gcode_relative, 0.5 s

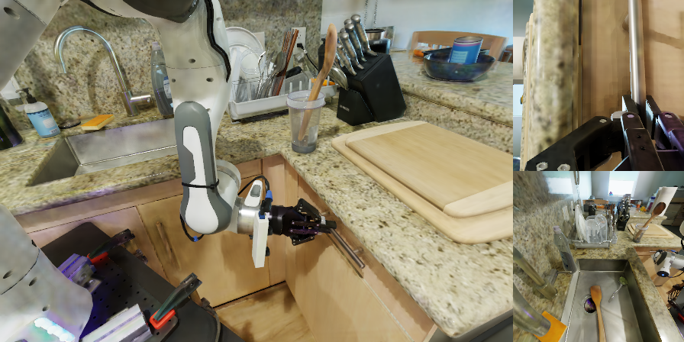R 483 -305 68, 47 -88 -13, -11 8 -99, 13. Camera 44 -436 522, 66 51 -55, 57 -82 -7

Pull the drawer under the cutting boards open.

G91 G1 X-46.8 Y33.9 Z0.9 A5.1 B8.6 C-0.8 S0.0
